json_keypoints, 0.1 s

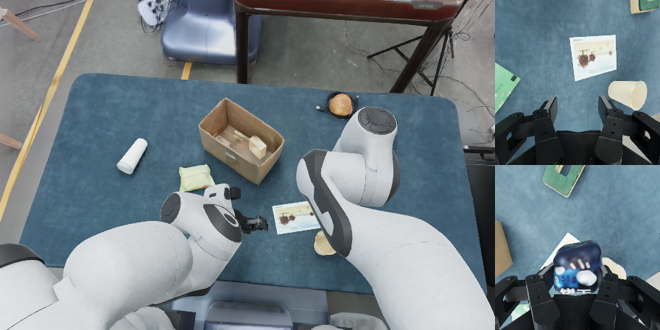R 410 -216 220, -1 0 -100, -62 -79 0, 47. L 298 -21 117, 12 -56 -82, 10 -82 57, 50. Camera 66 -10 1087, 40 3 -92, 10 -100 1
{"right": {"points": [411.3, -215.9, 340.0, 430.9, -189.0, 219.8, 389.4, -242.1, 220.1]}, "left": {"points": [283.7, 46.1, 215.4, 301.7, -49.3, 136.7, 295.0, 7.8, 97.0]}}

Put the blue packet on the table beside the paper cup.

{"right": {"points": [396.8, -239.6, 338.7, 404.9, -228.3, 218.7, 387.6, -250.3, 218.8]}, "left": {"points": [286.9, 50.1, 216.9, 304.8, -44.4, 137.1, 293.3, 12.5, 97.9]}}
